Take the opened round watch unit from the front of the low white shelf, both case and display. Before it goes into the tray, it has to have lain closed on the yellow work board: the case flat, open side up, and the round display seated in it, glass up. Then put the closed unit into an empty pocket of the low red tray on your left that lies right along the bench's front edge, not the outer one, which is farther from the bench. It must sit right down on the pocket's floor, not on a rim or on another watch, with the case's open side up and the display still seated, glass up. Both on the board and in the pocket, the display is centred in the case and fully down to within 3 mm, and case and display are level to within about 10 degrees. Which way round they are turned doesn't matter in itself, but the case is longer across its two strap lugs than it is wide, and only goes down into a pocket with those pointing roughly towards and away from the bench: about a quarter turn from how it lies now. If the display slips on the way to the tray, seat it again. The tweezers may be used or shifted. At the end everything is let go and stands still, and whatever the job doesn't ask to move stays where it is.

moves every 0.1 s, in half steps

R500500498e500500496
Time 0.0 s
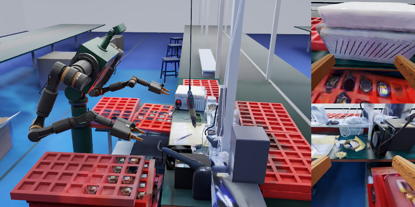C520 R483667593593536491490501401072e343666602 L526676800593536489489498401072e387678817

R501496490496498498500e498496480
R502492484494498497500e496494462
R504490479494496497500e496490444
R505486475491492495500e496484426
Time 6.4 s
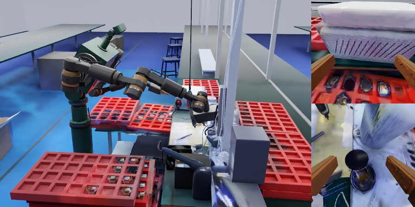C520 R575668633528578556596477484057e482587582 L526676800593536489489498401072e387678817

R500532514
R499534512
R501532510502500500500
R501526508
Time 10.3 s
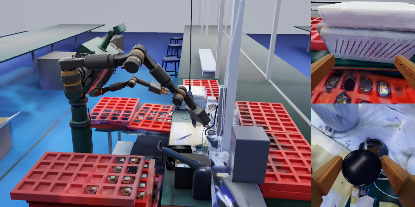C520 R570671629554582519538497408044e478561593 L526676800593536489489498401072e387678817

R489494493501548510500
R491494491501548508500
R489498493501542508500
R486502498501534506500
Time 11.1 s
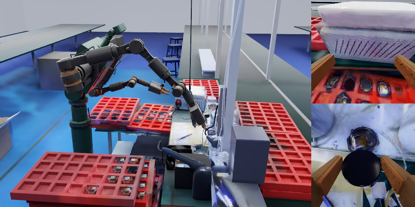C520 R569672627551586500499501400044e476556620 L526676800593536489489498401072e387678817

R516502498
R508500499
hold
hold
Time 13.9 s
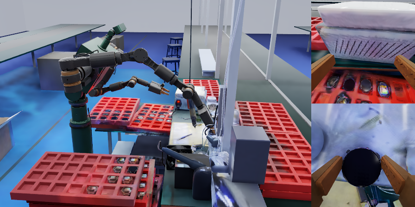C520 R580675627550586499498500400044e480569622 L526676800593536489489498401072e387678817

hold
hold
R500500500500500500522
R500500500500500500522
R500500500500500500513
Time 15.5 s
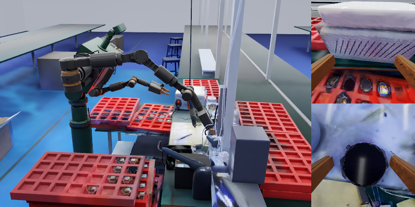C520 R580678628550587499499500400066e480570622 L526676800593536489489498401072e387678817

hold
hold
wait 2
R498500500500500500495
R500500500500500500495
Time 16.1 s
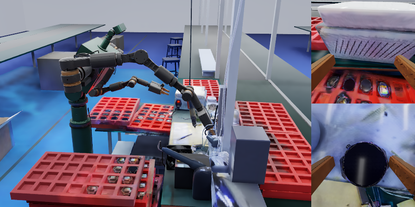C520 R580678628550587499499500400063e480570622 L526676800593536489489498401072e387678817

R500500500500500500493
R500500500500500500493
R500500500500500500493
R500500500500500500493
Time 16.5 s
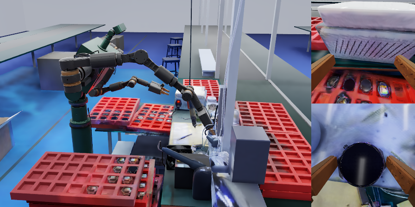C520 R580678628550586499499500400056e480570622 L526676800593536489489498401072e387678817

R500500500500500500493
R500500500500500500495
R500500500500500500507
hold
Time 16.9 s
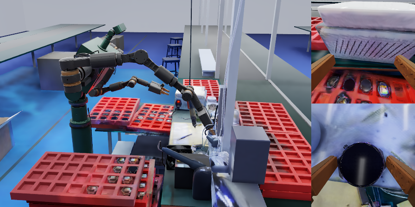C520 R580678628550586499499500400056e480570622 L526676800593536489489498401072e387678817

hold
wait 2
R498496500
R496490500
R480482504
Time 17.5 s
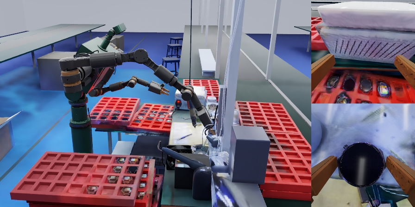C520 R578677628550587499499500400056e480568622 L526676800593536489489498401072e387678817

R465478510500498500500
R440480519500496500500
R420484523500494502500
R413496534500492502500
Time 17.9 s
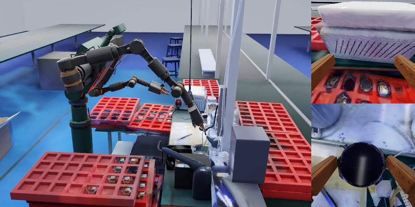C520 R565673632550586501503499400056e476556621 L526676800593536489489498401072e387678817

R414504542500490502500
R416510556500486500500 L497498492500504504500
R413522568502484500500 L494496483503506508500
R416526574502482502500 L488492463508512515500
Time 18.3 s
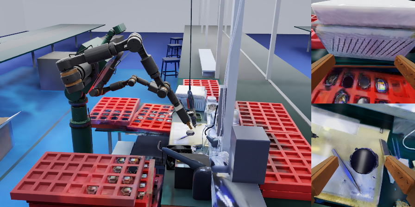C520 R547677645550586507514500401054e473550619 L524676797590542487486499401072e391679820

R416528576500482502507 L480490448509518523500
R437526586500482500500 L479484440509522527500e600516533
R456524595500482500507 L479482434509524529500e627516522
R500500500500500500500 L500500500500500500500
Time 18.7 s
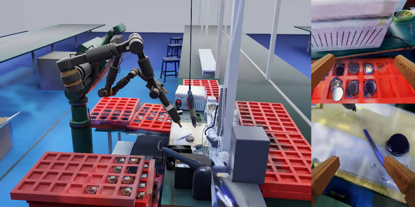C520 R535681660548587512525500403052e473551624 L521674787580557479473501404072e409682824

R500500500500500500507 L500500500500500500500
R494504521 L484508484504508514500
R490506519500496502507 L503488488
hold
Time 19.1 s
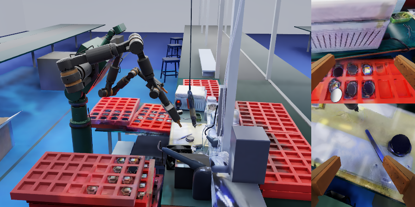C520 R535681662548587513526500403049e473551624 L520674785577559477472500404072e409682824

R500500500500500498507
hold
R500500500500500500507
hold
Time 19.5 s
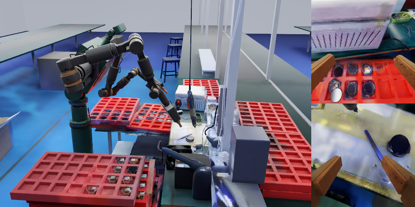C520 R535681661549586512526499403046e473551624 L520674785577559477472500404072e409682824

R500500500500500500507
hold
R500500500500500500507
hold
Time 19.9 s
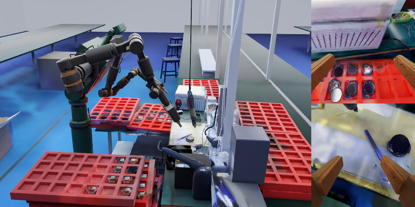C520 R535681661549586512526499403044e473551624 L520674785577559477472500404072e409682824

R500500500500500500507
hold
hold
hold
R505502487502496498500
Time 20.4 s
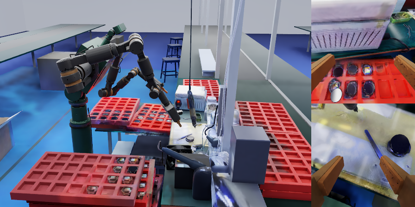C520 R535681661549586513527500404042e474552621 L520674785577559477472500404072e409682824

R511504477503490494500
R521510453505482489500
R527514435507474487500
R534518422510474485500
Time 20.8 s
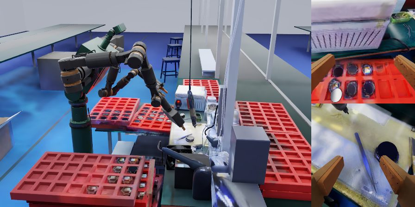C520 R540684651553581525544500410042e478561595 L520674785577559477472500404072e409682824

R537518419510472483500
R533522438509480489500
R530520464507488493500
R525516485502494496500
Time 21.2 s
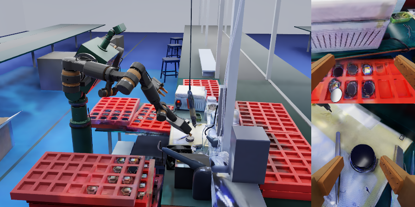C520 R547687640555575537556499417042e476578569 L520674785577559477472500404072e409682824

R518514502
R511508509
R505504506
hold
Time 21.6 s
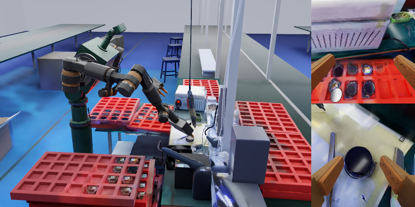C520 R549689641555575537556499417042e476580570 L520674785577559477472500404072e409682824

hold
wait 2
R509500507502498500507
R518502514
R529506523
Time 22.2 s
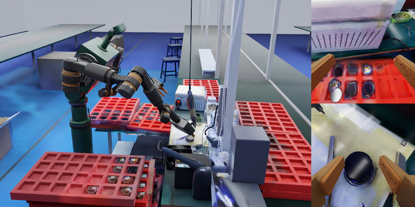C520 R552689643555574538557500418040e477582571 L520674785577559477472500404072e409682824

R534506534500500500507
R529512529
R525518521
R516522514500498500507
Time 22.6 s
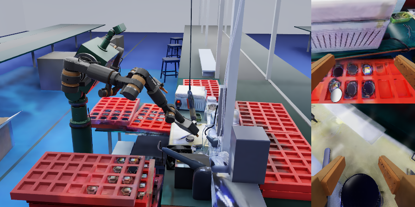C520 R558692648555574538557500418038e480587577 L520674785577559477472500404072e409682824

R507522507
R500516500
R498506496500500500507
R493502495
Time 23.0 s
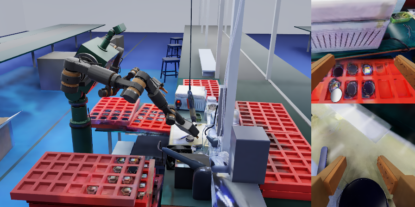C520 R558695649555574539558500418035e480590577 L520674785577559477472500404072e409682824

R491500495
R491500495500500500507
R493498495
R493498495
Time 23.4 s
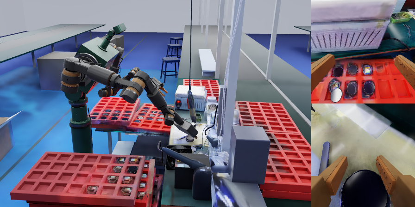C520 R556695648554574539558500418033e480589575 L520674785577559477472500404072e409682824

R493498493500500500507
R493498493
R493498495
R496500498500500500507
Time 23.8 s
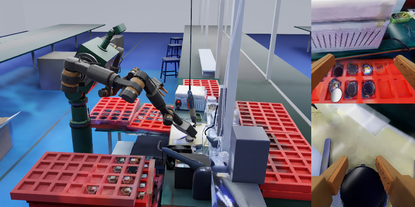C520 R555694647554574539558500418031e479589574 L520674785577559477472500404072e409682824

hold
hold
R500500500500500500507
R498498498500500500514
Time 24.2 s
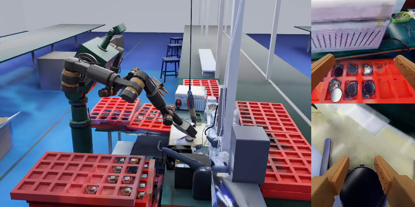C520 R554694647554574539558500418032e479588574 L520674785577559477472500404072e409682824

R496498496
R495498494498500500494
R495498494498500500493
R496498496500500500494
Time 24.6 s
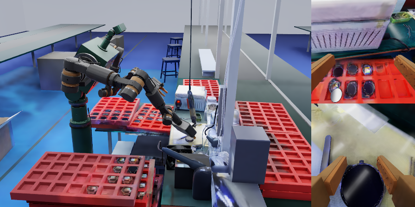C520 R553694646554575538558499419034e479587574 L520674785577559477472500404072e409682824

R494498497500500500495
R496498498
hold
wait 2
R502496500500500500504
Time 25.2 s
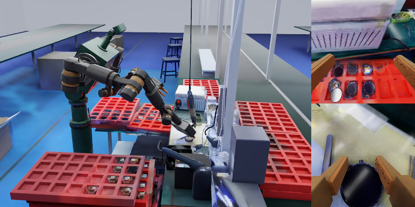C520 R553694646555575538558499419032e479586573 L520674785577559477472500404072e409682824

R502490500
R500486500496490502510
R498486500493482507508
R496490496487470510508
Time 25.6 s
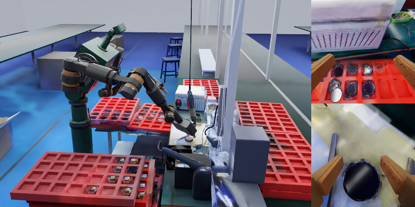C520 R552692646547579540567499425044e479584573 L520674785577559477472500404072e409682824

R491494495483458512505
R493494491483458512507
R495494492483458510505
R493496495483456510508
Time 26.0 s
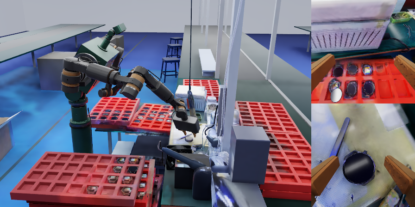C520 R549691644525587541588498452055e480584576 L520674785577559477472500404072e409682824

R491496495481458512506
R495500494485468510505
R500504498491476505500
R498506502494486503500
